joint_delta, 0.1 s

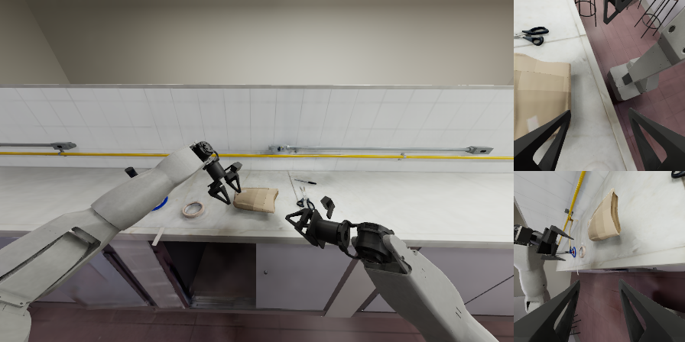R joints -11 -36 17 137 -126 -20 -59, 480 -62 139, 63 65 -43, 2 -56 -83, 60. L joints 68 46 -58 -84 20 22 100, 598 153 155, -32 -56 -76, -93 35 14, 90. Torso joints -380. Base. Head 0 29. Camera 149 60 520, 87 0 -49, 0 -100 0

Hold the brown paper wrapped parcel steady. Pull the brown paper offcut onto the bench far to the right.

R500500500500500500500499 L500500500500500500500499 B510500500
